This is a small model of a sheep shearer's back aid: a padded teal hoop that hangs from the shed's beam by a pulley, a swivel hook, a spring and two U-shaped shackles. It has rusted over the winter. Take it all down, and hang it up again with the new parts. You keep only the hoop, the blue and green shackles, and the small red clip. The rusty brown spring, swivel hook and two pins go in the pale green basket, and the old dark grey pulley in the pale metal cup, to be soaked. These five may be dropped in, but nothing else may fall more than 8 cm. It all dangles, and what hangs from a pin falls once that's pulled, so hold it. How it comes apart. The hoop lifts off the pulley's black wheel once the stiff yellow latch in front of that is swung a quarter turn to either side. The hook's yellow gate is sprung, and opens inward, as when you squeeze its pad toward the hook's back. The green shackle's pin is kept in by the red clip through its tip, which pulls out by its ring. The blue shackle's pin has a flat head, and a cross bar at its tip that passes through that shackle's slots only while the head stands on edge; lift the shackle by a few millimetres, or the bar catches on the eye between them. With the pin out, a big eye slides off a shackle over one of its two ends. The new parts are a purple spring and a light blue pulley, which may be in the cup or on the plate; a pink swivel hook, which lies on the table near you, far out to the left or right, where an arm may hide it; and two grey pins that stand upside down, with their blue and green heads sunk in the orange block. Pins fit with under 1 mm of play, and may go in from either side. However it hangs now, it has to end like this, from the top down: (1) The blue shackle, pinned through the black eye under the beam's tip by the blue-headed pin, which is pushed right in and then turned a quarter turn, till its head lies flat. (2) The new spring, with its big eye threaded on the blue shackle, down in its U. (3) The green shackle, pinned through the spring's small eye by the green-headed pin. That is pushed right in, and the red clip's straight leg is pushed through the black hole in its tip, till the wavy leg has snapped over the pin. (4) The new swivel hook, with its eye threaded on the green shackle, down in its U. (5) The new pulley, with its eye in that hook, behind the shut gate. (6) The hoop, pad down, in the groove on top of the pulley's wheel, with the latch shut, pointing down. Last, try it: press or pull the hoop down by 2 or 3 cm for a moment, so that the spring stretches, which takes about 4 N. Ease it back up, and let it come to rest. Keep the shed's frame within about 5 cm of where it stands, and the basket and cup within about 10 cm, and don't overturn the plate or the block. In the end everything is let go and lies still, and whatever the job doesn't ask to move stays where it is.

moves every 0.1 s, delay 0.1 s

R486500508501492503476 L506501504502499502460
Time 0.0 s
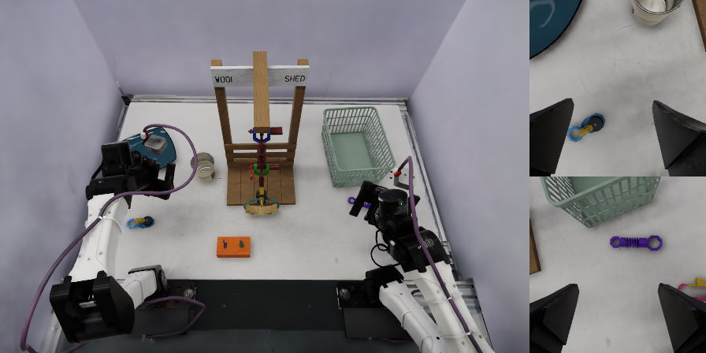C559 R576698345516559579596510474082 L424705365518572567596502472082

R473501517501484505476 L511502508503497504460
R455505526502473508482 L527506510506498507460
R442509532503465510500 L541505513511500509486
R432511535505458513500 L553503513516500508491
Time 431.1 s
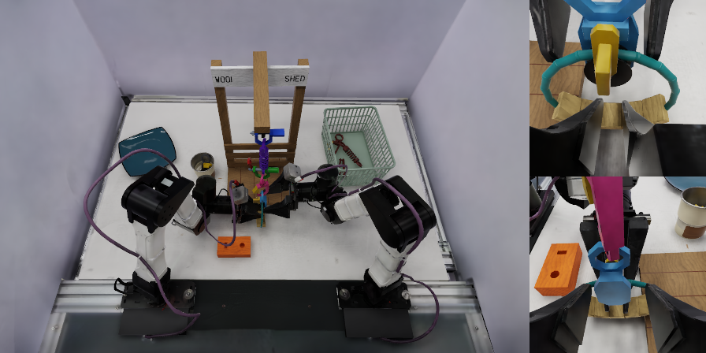C559 R501714356400509500500502600055 L501734354599514505505495400019

L502493504504500499500
L501493504503500499500
R500502499 L501493504504500498500
R500502498 L502493504504500498500
R500503497 L502494503504500498500
R506502497498499499500 L502496502504500498500
R512502498 L501499502504500498500
R519501498 L501502501
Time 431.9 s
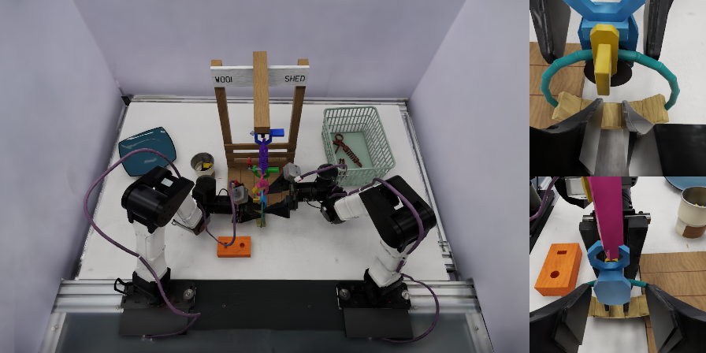C559 R501715356400510500500504600055 L501734355599513505505496400019

R526499498 L501505500
R527499497 L500508499500500500500
R525502493 L500510498
R519506490499498499500 L500510497
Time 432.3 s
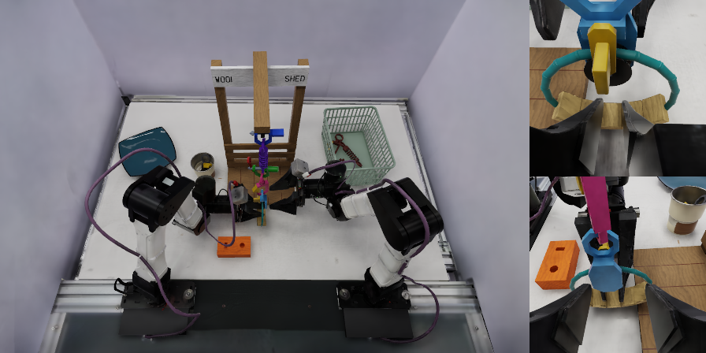C559 R508712359400509502502503600055 L502733355599511505505499400019

R515508489498498499500 L500510497
R511508489498498499500 L499509497
R508507491 L499508497
R506506491 L499508497
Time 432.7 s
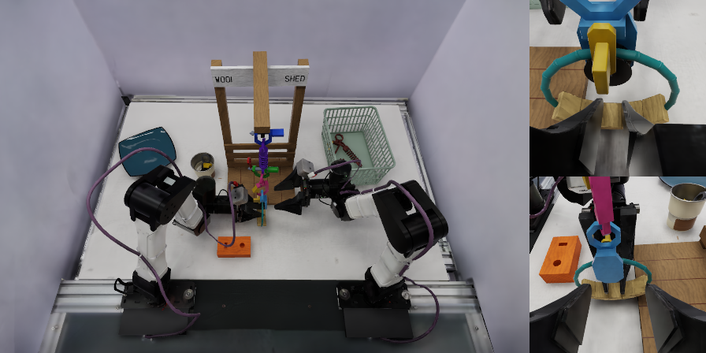C559 R510712358400509501502503600055 L502734355599511505505499400019

R506506492 L499508497
R506506492 L499508497
R506506492 L499506497
R505505493 L500504497
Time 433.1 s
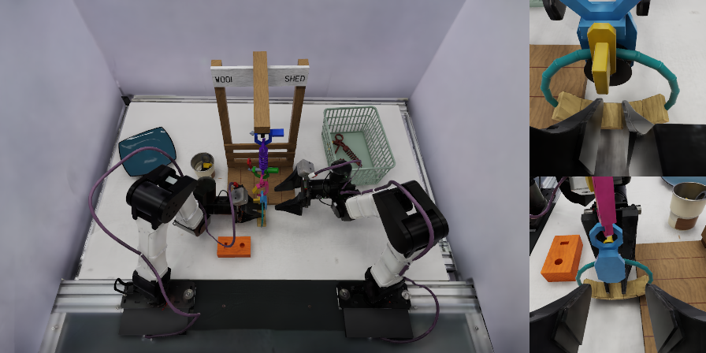C559 R511713357400509501501504600055 L502735355599511505505499400019

R503503495 L500502498
R501501498 L500502498
hold
hold
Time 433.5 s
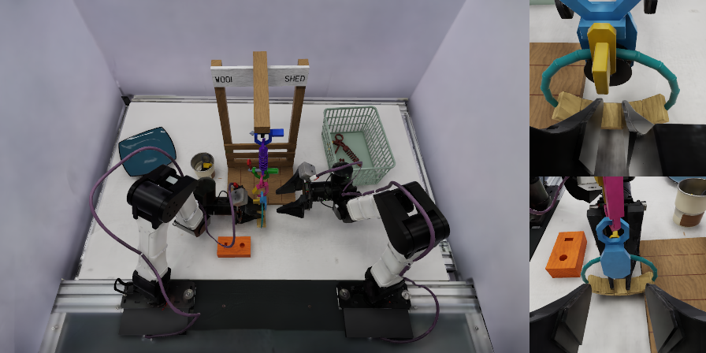C559 R511713356400510499500504600055 L501735355599512505505498400019

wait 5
R504499501499504498500 L500499500
R507497501498508497500 L499499500499500501500
R514493500498513496500 L499496500
R519490501499518495500 L499493501
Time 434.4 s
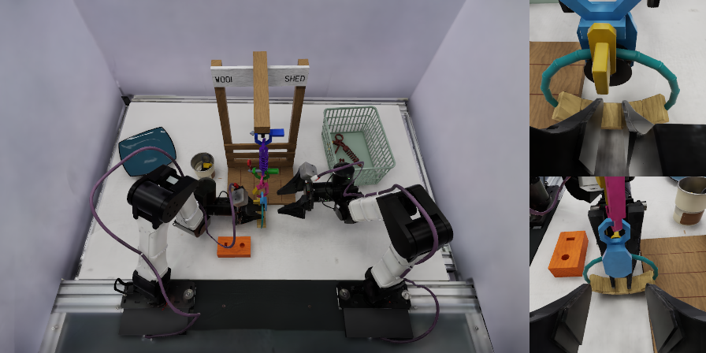C559 R513712355401511503503505600055 L501736354599512505505497400019

R525490501499522494500 L500489502
R528491501499525493500 L500485503
R529497500498525493500 L500483504
R529503500498524493500 L500482505
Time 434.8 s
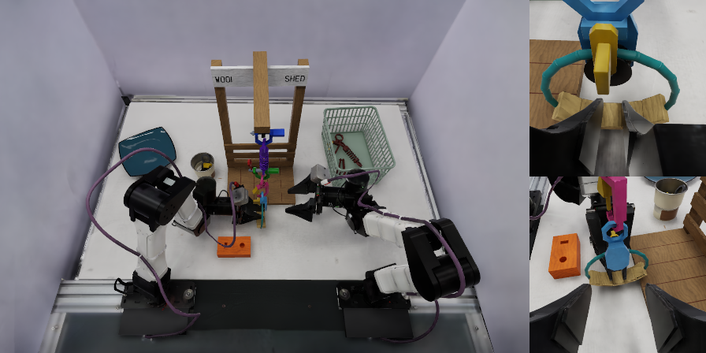C559 R520705352403513522522500597055 L501735354599514505505495400019

R525509501496521494500 L500480506
R523512502496519494500 L501479507
R517511503496515495500 L501478508503500498500
R513511504497512496500 L501476509504500498500
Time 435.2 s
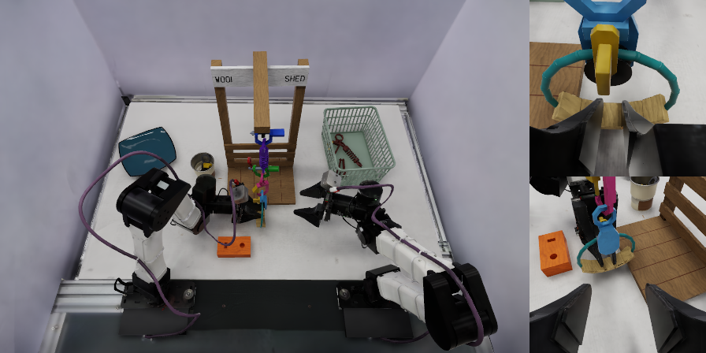C559 R527704350409516537538498593055 L501732353599515504505493400019

R509510505497508497500 L502477510505500498500
R506510506497506498500 L502477511505500497500
R504507506498505498500 L502479511506500497500
R503505506499504499500 L502481510506500497500
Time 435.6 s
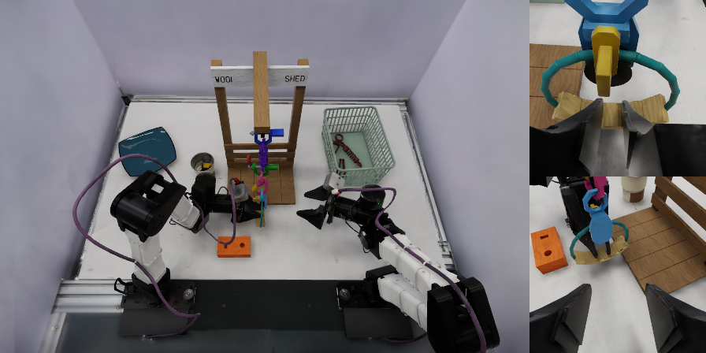C559 R529705350411518541542499591055 L501731353599515504506492400019

R502505505499503499500 L498481510506500497500
R501504505 L495481509506501497500
R501503505 L488481509506501497500
R501502504 L483481507506501497500
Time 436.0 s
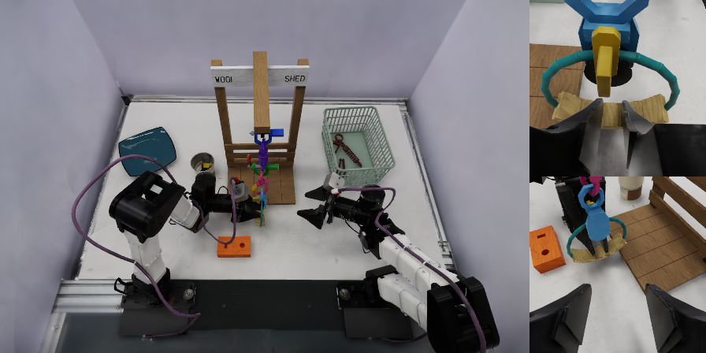C559 R529707351412520543543500590055 L500730353599516504506492400019

R500500502 L479481505506502497500
R500498501 L478482501506503496500
R499498501 L478482498506504496500
R499498500 L478482498506504496500
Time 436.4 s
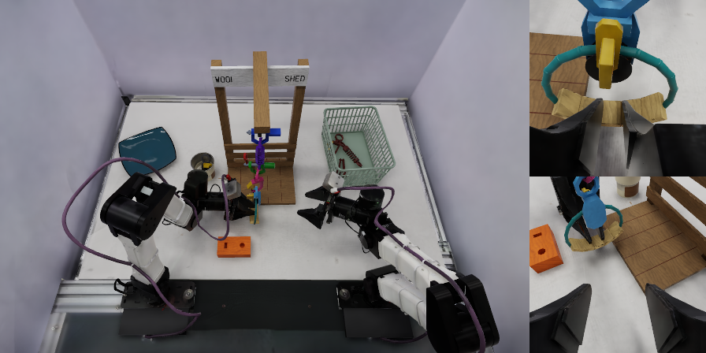C559 R529707351412520543544500590055 L493730355598516507508491401019

L477481498505503497500
L477480499503501498500
L476473498503497499500
L474466496502493500500
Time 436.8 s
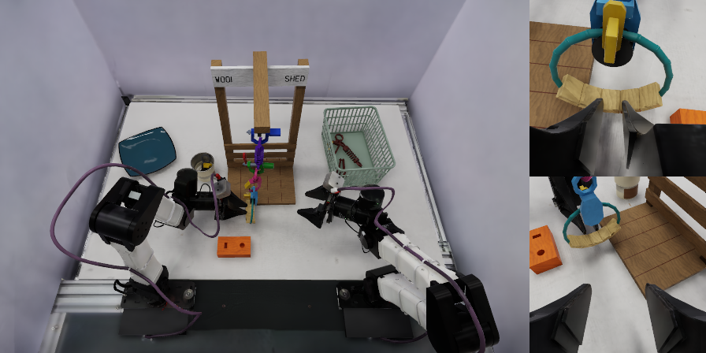C559 R529707351412520544544499590055 L486728355598517510512490401019

L472459492503488500500
L471456492504484501500
L471463492504482501500
L472470492501481501500
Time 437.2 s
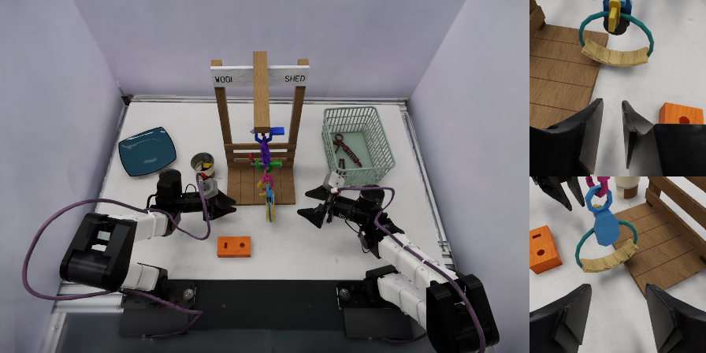C559 R529707351412520544544499590055 L478715352596517524525497403019

L475480493499483501500
L479486493498485501500
L484490496499489500500
L488493497499491500500
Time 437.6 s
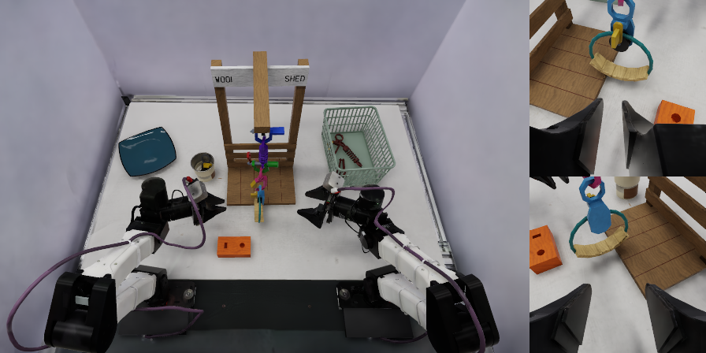C559 R529707351412520544544499590055 L472710349591518538539499408019

L492495500500494499500
L495494502501496499500
L496492503502498499500
L497490504503498499500
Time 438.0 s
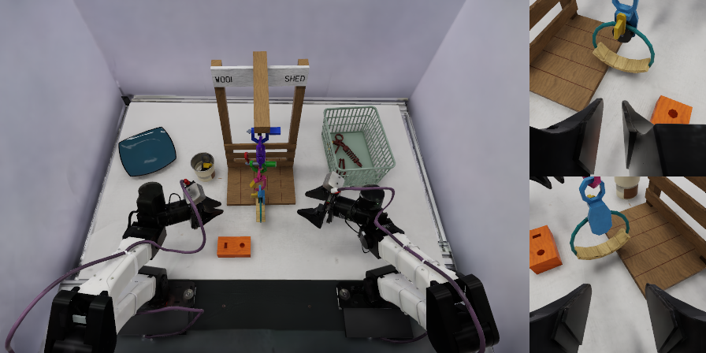C559 R529707351412520544544499590055 L471712348589520541542496410019

L497489504504499498500
L498488505505499498500
L498488504505499498500
L500489503505500498500
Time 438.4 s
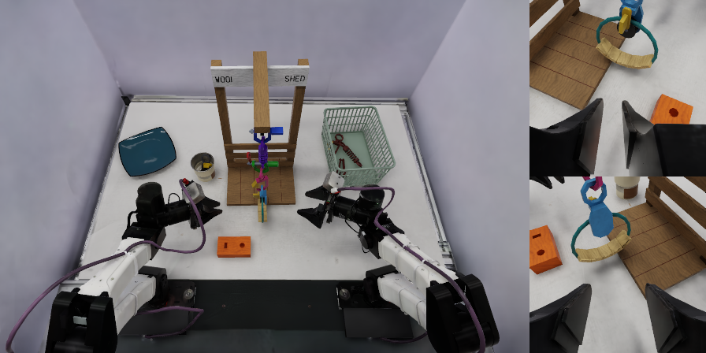C559 R529707351412520544544499590055 L470711349588520542544495410019

L501490502504501499500
L501493502503501499500
L501496501
L501496501
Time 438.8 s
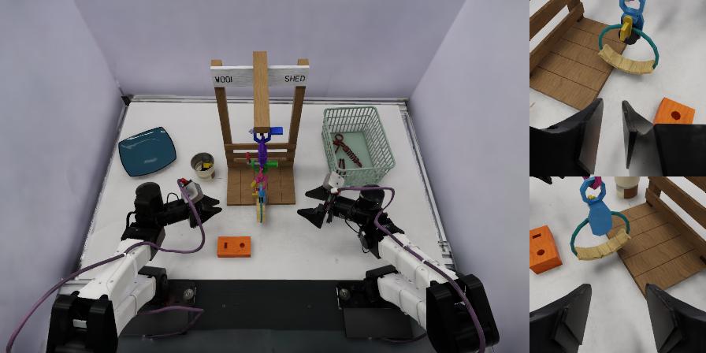C559 R529707351412520544544499590055 L470710349588518543545498411019

L501498500
L501498500
hold
hold
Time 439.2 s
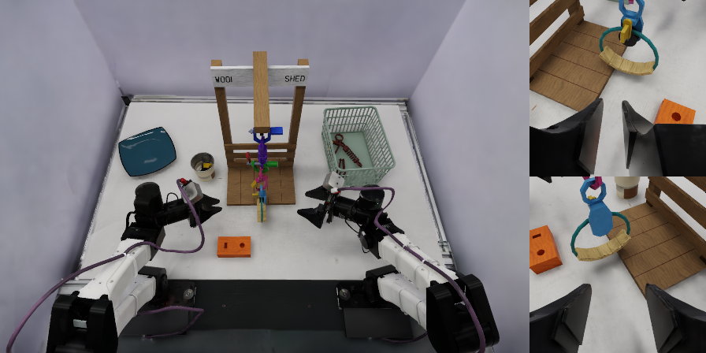C559 R529707351412520544544499590055 L470709349589517543544498410019

hold
hold
hold
hold
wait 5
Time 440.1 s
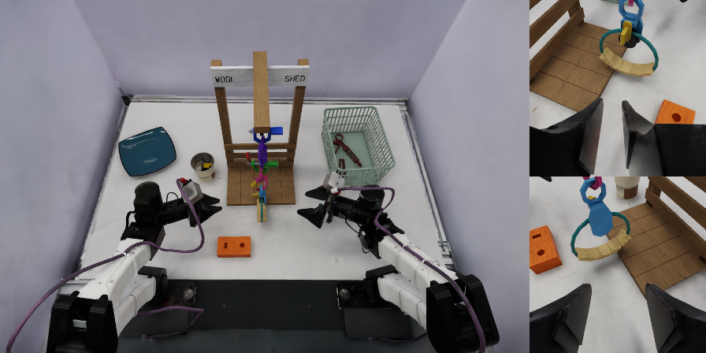C559 R529707351412520544544499590055 L470708350589517543544499410019

hold
hold
hold
hold
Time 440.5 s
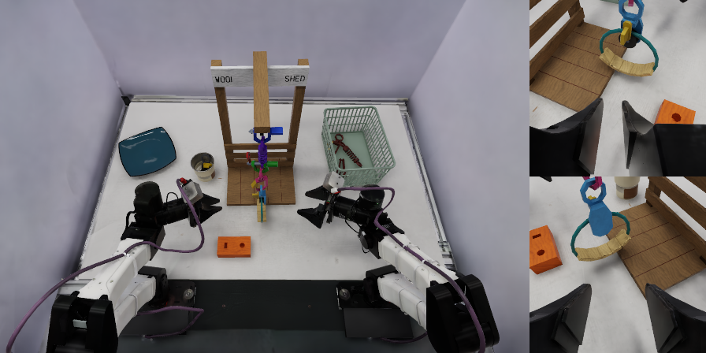C559 R529707351412520544544499590055 L470708350589517543544499410019

hold
hold
hold
hold
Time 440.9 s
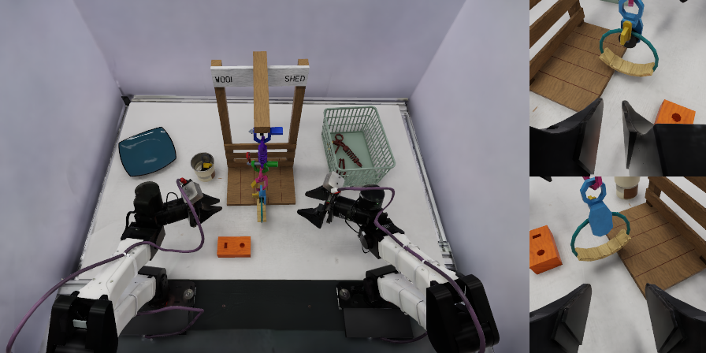C559 R529707351412520544544499590055 L470708350589517543544499410019

hold
hold
hold
hold
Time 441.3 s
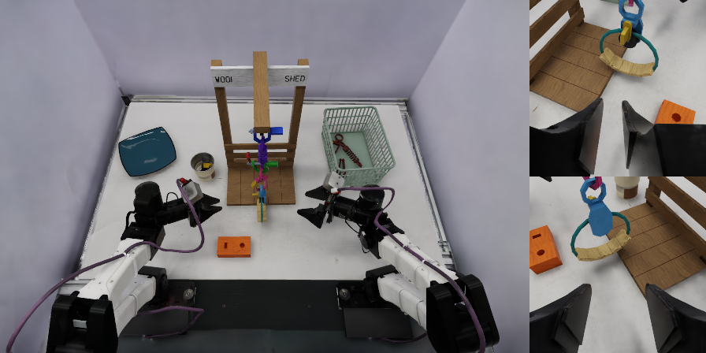C559 R529707351412520544544499590055 L470708350589517543544499410019

done
